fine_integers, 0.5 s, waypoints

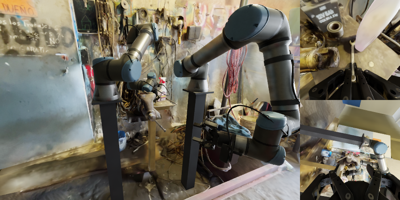R -312 -68 59, 79 61 0, -12 16 98, 88. L 353 -117 18, 40 -28 -87, -61 -79 -3, 9. Camera -775 323 394, 91 -31 -29, -33 -95 0
-31214,-6751,5917,6279,16983,15312,8760,35349,-11737,1765,27559,-9544,7245,933

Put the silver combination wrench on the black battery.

-31212,-6759,5911,6267,17000,15326,8760,38357,-8819,15223,29860,-3711,7815,17
